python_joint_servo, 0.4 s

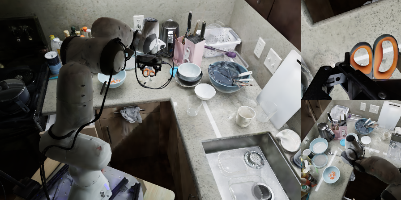R joints 4 26 -7 -100 6 126 -17, 662 -26 160, 0 2 -100, -20 98 2, 73. Camera -285 -382 1015, 64 24 -73, 35 -94 0
arm.servo_j([0.062, 0.447, -0.127, -1.738, 0.107, 2.198, -0.297])
arm.gripper.move(0.073)

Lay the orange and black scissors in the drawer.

arm.servo_j([0.079, 0.412, -0.142, -1.794, 0.086, 2.227, -0.288])
arm.gripper.move(0.033)
